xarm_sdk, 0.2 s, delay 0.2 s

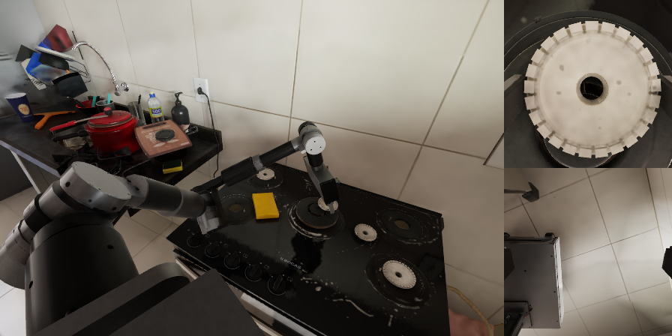R 463 -415 104, 4 1 -100, 1 -100 -1, 82. L 697 371 70, 31 -19 -93, -51 -86 1, 68. Base. Head 51 34. Camera 112 57 623, 52 64 -56, 78 -63 1
right.set_servo_cartesian([463.2, -415.1, 103.8, -179.4, -2.3, 0.5])
right.set_gripper_position(849)
left.set_servo_cartesian([696.7, 371.5, 69.6, 179.7, -21.4, -30.6])
left.set_gripper_position(702)
base.move(0.0, 0.0, 0.0)
head.move(51.0, 34.0)

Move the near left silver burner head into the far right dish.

right.set_servo_cartesian([463.1, -415.2, 103.7, -179.4, -2.3, 0.5])
left.set_servo_cartesian([774.3, 289.5, 69.5, 179.7, -21.6, -22.5])
left.set_gripper_position(567)
head.move(50.9, 33.9)
